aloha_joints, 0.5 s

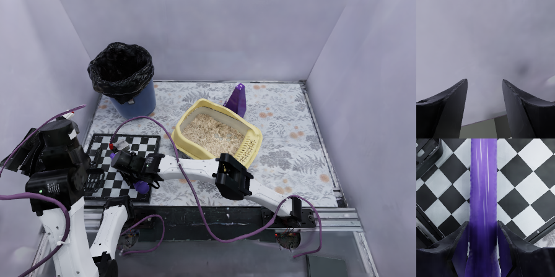R joints 78 145 131 -32 16 30, 160 309 72, 41 59 -70, 72 -68 -15, 34. L joints 9 37 76 -70 -57 54, 44 473 396, 32 91 -28, 7 -31 -95, 45. Camera -193 19 887, 54 -2 -84, -1 -100 2
[0.165, 0.644, 1.321, -1.215, -0.996, 0.942, 0.53, 1.366, 2.535, 2.280, -0.561, 0.278, 0.516, 0.40]

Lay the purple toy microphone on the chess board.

[0.165, 0.644, 1.321, -1.217, -0.996, 0.942, 0.54, 1.383, 2.570, 2.247, -0.483, 0.299, 0.534, 0.00]
